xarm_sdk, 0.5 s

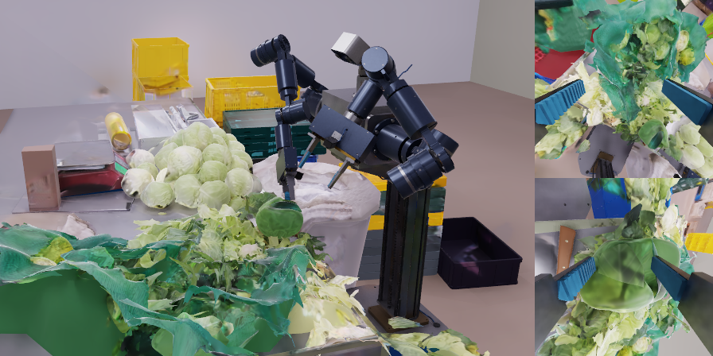R 274 39 157, 13 61 -78, 12 78 62, 67. L 365 433 392, 58 0 -82, 49 -80 35, 92. Camera 953 1675 880, -32 -88 -34, -94 34 0
right.set_servo_cartesian([274.0, 38.9, 156.6, 141.7, 1.5, 169.9])
right.set_gripper_position(619)
left.set_servo_cartesian([365.2, 433.0, 392.5, 156.9, -27.5, 42.6])
left.set_gripper_position(850)

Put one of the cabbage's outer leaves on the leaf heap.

right.set_servo_cartesian([274.9, 41.9, 153.5, 141.7, 1.5, 169.9])
right.set_gripper_position(506)
left.set_servo_cartesian([365.3, 433.1, 392.4, 156.9, -27.4, 42.6])
left.set_gripper_position(840)
